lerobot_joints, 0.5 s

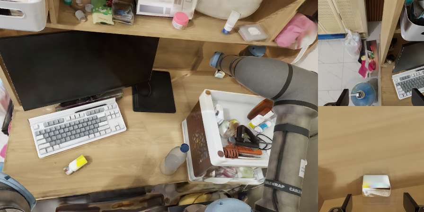R joints -112 -158 -61 -30 94 -190, 780 -748 76, 37 -7 -93, 20 98 0, 75. L joints -44 -53 -111 -85 70 41, 373 368 627, 49 2 -87, 2 -100 -1, 88. Camera -7 10 947, 51 -29 -81, -16 -96 24
{"right_j1.pos": -112.5, "right_j2.pos": -158.1, "right_j3.pos": -60.8, "right_j4.pos": -29.7, "right_j5.pos": 94.1, "right_j6.pos": -190.4, "right_grip.pos": 85, "left_j1.pos": -43.8, "left_j2.pos": -52.5, "left_j3.pos": -110.8, "left_j4.pos": -84.9, "left_j5.pos": 70.2, "left_j6.pos": 41.2, "left_grip.pos": 100}

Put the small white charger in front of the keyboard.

{"right_j1.pos": -112.1, "right_j2.pos": -165.7, "right_j3.pos": -52.2, "right_j4.pos": -30.5, "right_j5.pos": 93.8, "right_j6.pos": -189.6, "right_grip.pos": 86, "left_j1.pos": -43.8, "left_j2.pos": -52.5, "left_j3.pos": -110.8, "left_j4.pos": -84.9, "left_j5.pos": 70.2, "left_j6.pos": 41.2, "left_grip.pos": 100}
